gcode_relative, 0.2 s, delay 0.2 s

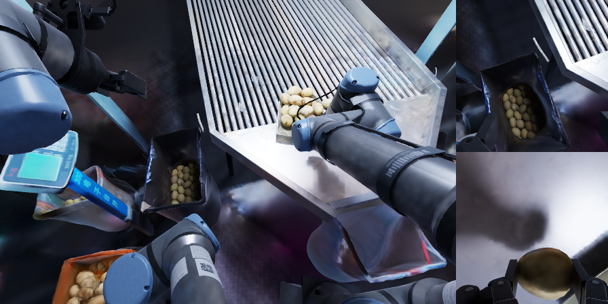R 504 -222 73, 0 0 -100, 61 79 0, 48. L 370 306 418, 46 -2 -89, -1 -100 2, 87. Camera 67 -1 755, 47 14 -87, 16 -98 -7

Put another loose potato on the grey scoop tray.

T1 G91 G1 X17.1 Y40.4 Z9.8 A0.0 B0.0 C-2.2 S7.9
T2 G91 G1 X0.0 Y0.0 Z0.0 A0.0 B0.0 C0.0 S87.5
